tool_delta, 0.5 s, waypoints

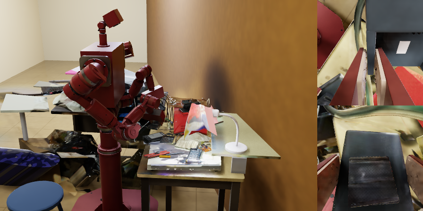R -13 830 1957, 25 77 59, 92 1 -39, 61. L -16 780 2074, 19 97 14, 82 -24 52, 6. Camera 890, 0 34 94, 100 0 0

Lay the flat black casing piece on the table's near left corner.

R506496556511500487459 L500500500500500500494
